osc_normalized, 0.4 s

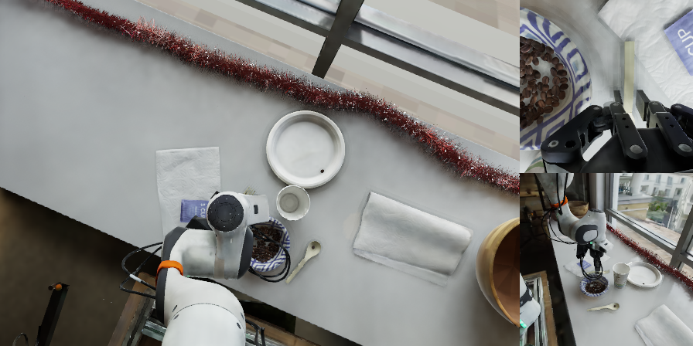R 386 100 19, 0 0 -100, 29 96 0, 23. Camera 424 49 1065, 8 2 -100, 37 -93 1

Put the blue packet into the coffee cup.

[-0.033, 0.051, 0.258, 0.055, 0.145, -0.245, 0.44]
